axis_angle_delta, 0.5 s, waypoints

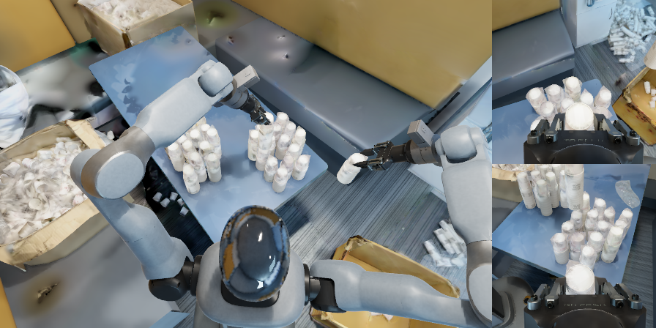R 393 -323 341, 24 55 -80, 91 -41 0, 40. L 518 -23 360, 24 -52 -82, -91 -41 -1, 40. Camera -92 12 1170, 47 3 -88, 8 -100 1

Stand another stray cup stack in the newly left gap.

right position: 0.0 0.0 0.0; rotation: 0.38 0.10 -0.92 0.1; gripper: 2.4
left position: -4.7 19.0 1.4; rotation: 0.01 0.00 1.00 22.1; gripper: 2.5
